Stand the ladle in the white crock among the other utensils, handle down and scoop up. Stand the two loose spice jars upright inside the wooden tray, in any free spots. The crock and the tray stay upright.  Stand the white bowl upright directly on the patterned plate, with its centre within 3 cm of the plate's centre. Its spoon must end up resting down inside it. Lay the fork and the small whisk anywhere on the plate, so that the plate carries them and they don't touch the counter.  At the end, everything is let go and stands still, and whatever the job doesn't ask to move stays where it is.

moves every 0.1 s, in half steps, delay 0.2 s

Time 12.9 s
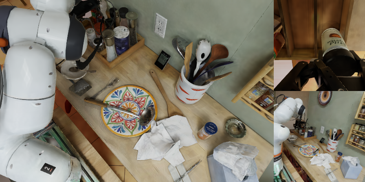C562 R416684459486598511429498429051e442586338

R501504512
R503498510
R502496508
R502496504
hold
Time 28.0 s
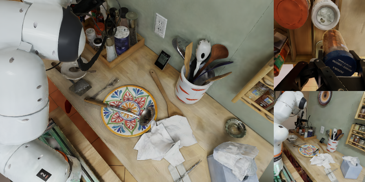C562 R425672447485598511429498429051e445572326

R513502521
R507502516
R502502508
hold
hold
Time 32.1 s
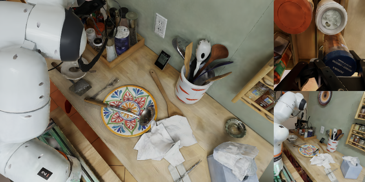C562 R427677449489599511428500430051e445574327

R499570514
R499570514
R499570514
R499570514
R499558514
R499548514
R499524514
R499502514
R499484514
R499464514
R501464514
R503468514
R503480512
R501492510
R499498510
R499500510
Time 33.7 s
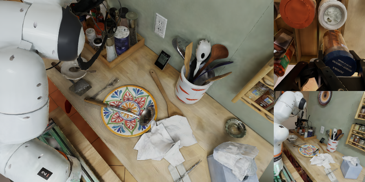C562 R427672449490599512428501430051e445573327

R499500510
R499500510
R496504508
R496506506
R496506504
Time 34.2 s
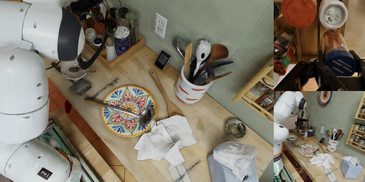C562 R427671450489599512428501431051e445573327

R496504502
hold
hold
hold
hold
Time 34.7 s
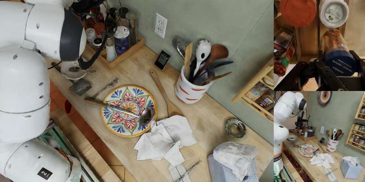C562 R427672451488599512428500431051e445574328

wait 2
R502502498
R502506500
R502512500
R502518500
R502520502
R502520502
R502516504
R504510506
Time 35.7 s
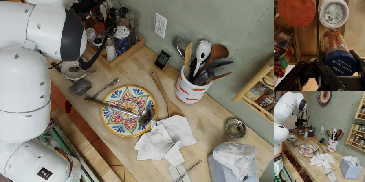C562 R427674450488599511428499431051e445574328

R504508506
R504506506
R504506506
R504506506
R504504506
R504504504
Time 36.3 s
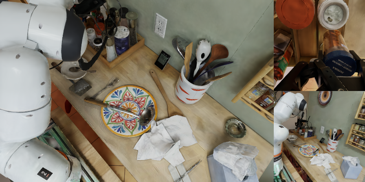C562 R427675450487599511428498431051e446575328

R504504502
R504502500
hold
hold
hold
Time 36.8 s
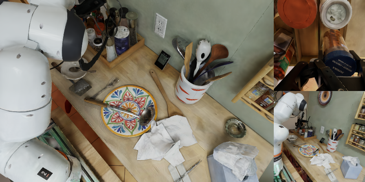C562 R427675451487598512428499431051e446575329

hold
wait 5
R502504498
R500510498
R500516498
R500522498
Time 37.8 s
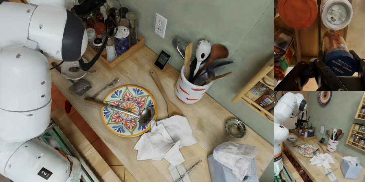C562 R427676451488599512428500431051e446575329

R498532500
R498542500
R496546502
R496548502
R496540504
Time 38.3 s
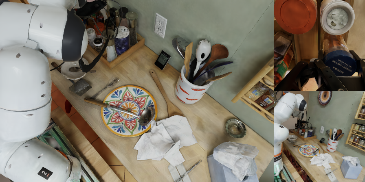C562 R428681450489599512428501430051e446576329

R496534504
R496520506
R496512506
R496506506
R496504506
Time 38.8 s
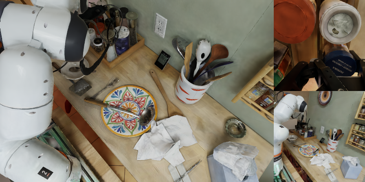C562 R427686450489599512429500430051e446578331

R496504506
R496504506
R498504506
R498504506
R498500506
R498500504
R498498504
hold
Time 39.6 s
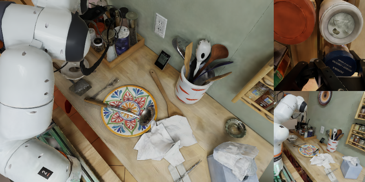C562 R427687450488599512428500430051e446578331

hold
hold
hold
hold
R500500498498498502520
R500500498498498502520
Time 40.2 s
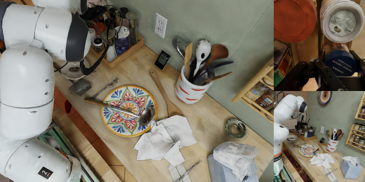C562 R427686451488599513428500431051e446579332

R500500496498498500520
R500500496498498500512
R502504494
R502504494
R502504496
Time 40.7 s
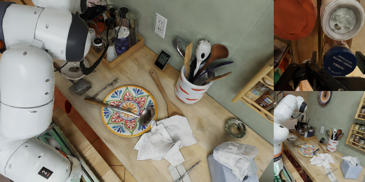C562 R427686451488599512428500431070e446579332

R502502496
hold
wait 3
R500488498
R500476498
R500442498
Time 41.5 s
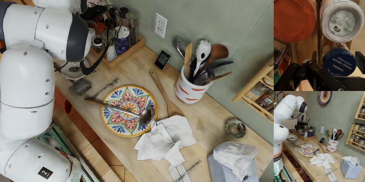C562 R427686451488599512428500430070e446579331

R502408496500502500500
R499390478498512502470
R496384456494524504470
R487406421486544509474
R482428393483560511484
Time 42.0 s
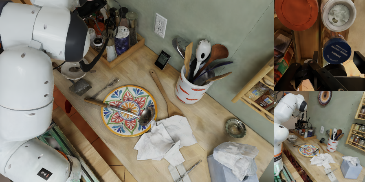C562 R427674451487598512427499432056e446574328

R484448367479572511493
R487458348477580511500
R505464339475584511500
R521468337475588511500
R545476335475590511500
